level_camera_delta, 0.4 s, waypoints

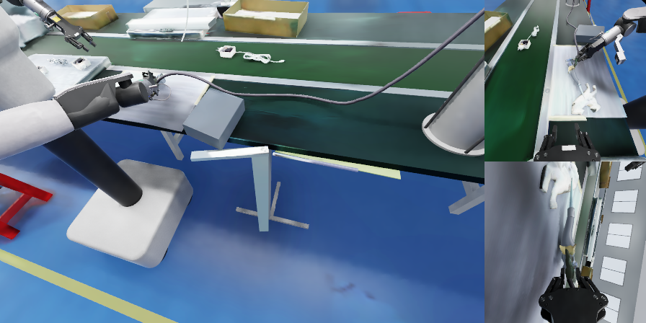R -393 449 746, -12 41 90, -7 -91 40, 23. L -680 356 909, 62 76 -17, -26 -1 -97, 39. Camera 506, -8 80 59, 99 10 0

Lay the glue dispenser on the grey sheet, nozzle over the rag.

R501502495499500500521 L500500500500500500501
